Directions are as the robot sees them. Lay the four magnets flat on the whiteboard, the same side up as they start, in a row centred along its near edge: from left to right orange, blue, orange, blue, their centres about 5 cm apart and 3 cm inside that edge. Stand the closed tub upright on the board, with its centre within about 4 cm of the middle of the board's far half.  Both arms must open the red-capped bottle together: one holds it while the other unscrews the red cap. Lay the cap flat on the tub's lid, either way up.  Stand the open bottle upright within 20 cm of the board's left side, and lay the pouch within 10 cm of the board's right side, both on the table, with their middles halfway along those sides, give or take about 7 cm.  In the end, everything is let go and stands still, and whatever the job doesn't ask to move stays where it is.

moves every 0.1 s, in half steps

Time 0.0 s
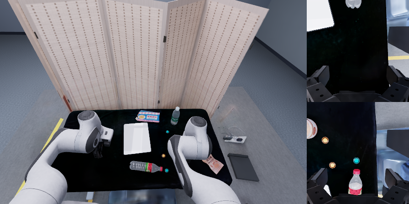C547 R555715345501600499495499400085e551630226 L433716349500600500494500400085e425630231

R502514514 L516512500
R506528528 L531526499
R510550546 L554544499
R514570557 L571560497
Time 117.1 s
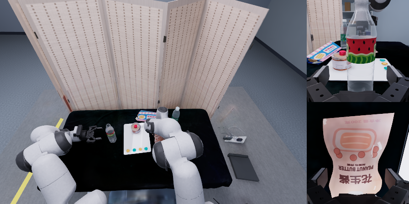C547 R524781417498600499403498475085e533650321 L409761404599503516516500401085e382669325

R503402490
R503400487
R501402486
R501414486
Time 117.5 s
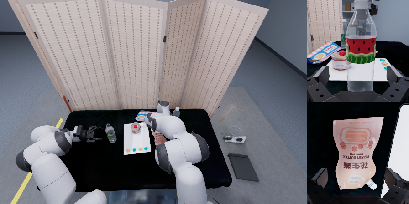C547 R524765418497600499404497474085e535644315 L409761404599503516516500401085e382669325

R501426486
R501456486
R500480487
R501500488499502494500
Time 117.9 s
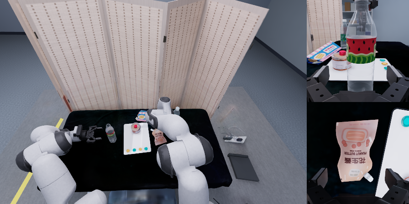C547 R524757418497600499404496474085e536640311 L409761404599503516516500401085e382669325

R501508488499502494500
R501508488499502494500
R501508488501502493500
R500506490
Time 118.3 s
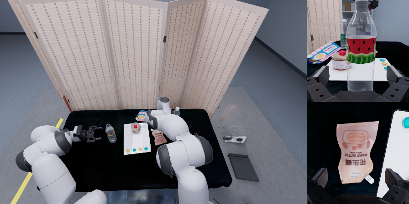C547 R524757417498600499403498474085e536640311 L409761404599503516516500401085e382669325

R499504494
hold
R502498504
R503498505
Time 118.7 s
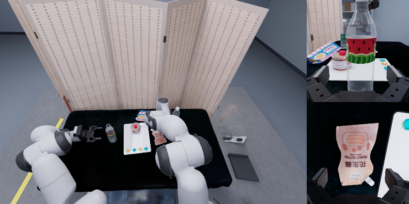C547 R524758416500600499403500475085e535640311 L409761404599503516516500401085e382669325

R502498504
hold
hold
hold
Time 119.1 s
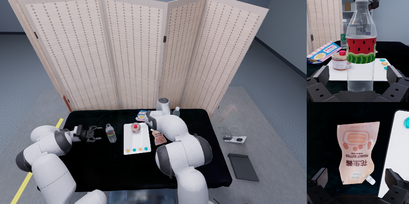C547 R524758416500600499403500475085e535640311 L409761404599503516516500401085e382669325

hold
hold
hold
hold
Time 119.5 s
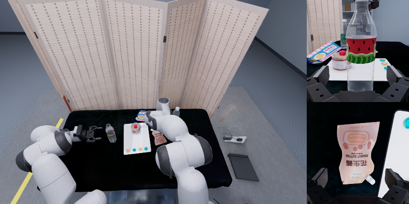C547 R524758416500600499403500475085e535640311 L409761404599503516516500401085e382669325

hold
hold
hold
hold
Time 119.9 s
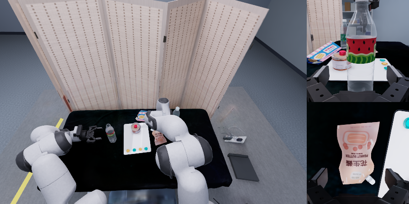C547 R524758416500600499403500475085e535640311 L409761404599503516516500401085e382669325

hold
hold
hold
hold
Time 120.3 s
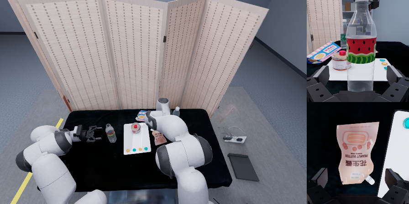C547 R524758416500600499403500475085e535640311 L409761404599503516516500401085e382669325

done
